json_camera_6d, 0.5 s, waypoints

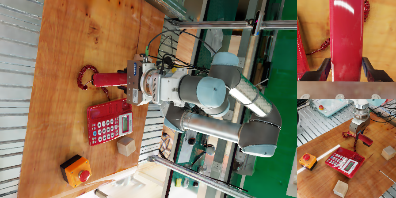R -103 -72 781, -75 -16 64, 4 -98 -21, 48. Camera 643, 79 19 -58
{"arm": {"position": [-0.103, -0.072, 0.781], "rotation": [-0.659, 0.132, -0.740, 0.037, -0.977, -0.208], "gripper": 0.048}}

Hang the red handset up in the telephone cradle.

{"arm": {"position": [-0.102, 0.046, 0.825], "rotation": [-0.721, 0.201, -0.664, -0.024, -0.964, -0.266], "gripper": 0.005}}
